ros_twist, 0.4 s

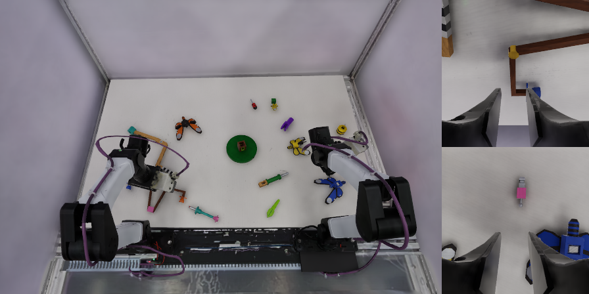R 262 -367 56, 29 -64 -71, -92 -39 -3, 33. L 214 331 59, 10 -2 -99, -96 26 -10, 28. Camera -150 17 968, 48 2 -88, -1 -100 -3

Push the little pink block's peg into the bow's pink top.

right_twist: {linear: {x: 0.007, y: -0.017, z: -0.016}, angular: {x: 0.00, y: 0.00, z: -0.05}}
right_gripper: {position: 0.034}
left_twist: {linear: {x: -0.002, y: 0.000, z: -0.003}, angular: {x: 0.00, y: -0.01, z: -0.01}}
left_gripper: {position: 0.028}
